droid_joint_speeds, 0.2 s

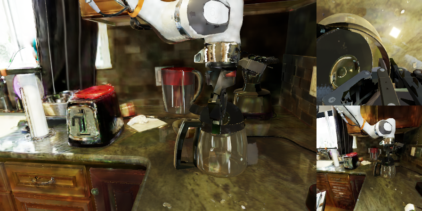R joints 3 20 -7 -96 -1 110 -125, 624 -46 153, -12 -6 -99, -84 -52 13, 10. Camera 225 -405 373, 50 82 -28, 84 -54 -6

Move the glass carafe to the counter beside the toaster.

[-0.01, -0.02, 0.01, 0.03, 0.00, -0.05, 0.00, 1.00]
